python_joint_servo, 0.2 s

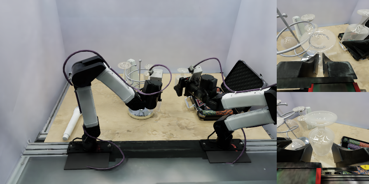R joints 42 43 10 31 18 0, 261 -145 179, 92 40 -3, 40 -92 0, 67. L joints -77 86 36 37 -65 -11, 225 -2 169, 97 -21 -9, -21 -98 -1, 12. Camera -726 118 761, 85 -3 -53, -3 -100 1
right.servo_j([0.725, 0.747, 0.182, 0.548, 0.316, -0.008])
right.gripper.move(0.067)
left.servo_j([-1.345, 1.505, 0.630, 0.652, -1.134, -0.186])
left.gripper.move(0.012)

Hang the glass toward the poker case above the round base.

right.gripper.move(0.055)
left.servo_j([-1.343, 1.525, 0.625, 0.695, -1.131, -0.165])
left.gripper.move(0.000)
